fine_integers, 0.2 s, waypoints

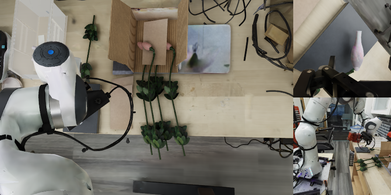R 523 353 107, -26 28 -92, -62 68 39, 88. Camera 469 -8 865, 12 15 -98, 2 -99 -15
52299,35341,10723,10605,-27480,-5486,8800

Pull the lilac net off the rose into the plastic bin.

52321,36916,8435,10596,-27528,-5491,8786
